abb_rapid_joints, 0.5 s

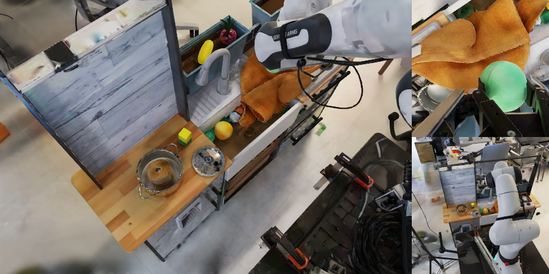R joints -1 54 -18 -93 24 156 -2, 691 -230 151, 19 -11 -98, 50 87 0, 51. Camera 345 360 944, 34 -30 -89, -67 -74 0
MoveAbsJ [-1.1,53.7,-18.3,-92.7,23.9,155.5,-1.6], vmax, fine, tool0;
g_MoveTo 51.1;

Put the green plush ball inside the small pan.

MoveAbsJ [-9.1,61.6,-17.1,-78.5,23.6,152.7,-6.4], vmax, fine, tool0;
g_MoveTo 10.9;
